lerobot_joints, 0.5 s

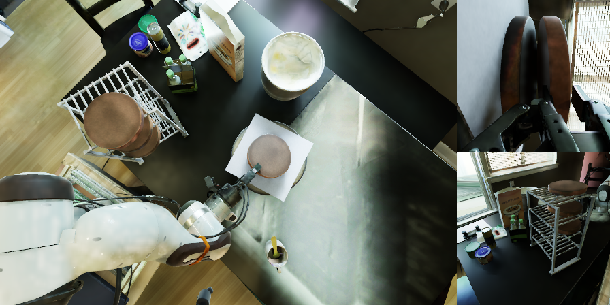R joints -39 34 -14 -132 140 105 -73, 495 -417 176, 97 -21 -14, 14 -3 99, 28. Camera 430 -375 968, 7 9 -99, 54 -84 -4
{"j1.pos": -39.3, "j2.pos": 34.3, "j3.pos": -14.0, "j4.pos": -131.6, "j5.pos": 139.6, "j6.pos": 104.9, "j7.pos": -73.2, "grip.pos": 32}

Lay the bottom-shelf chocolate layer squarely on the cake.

{"j1.pos": -34.8, "j2.pos": 28.4, "j3.pos": -14.0, "j4.pos": -128.0, "j5.pos": 133.6, "j6.pos": 129.4, "j7.pos": -64.6, "grip.pos": 50}
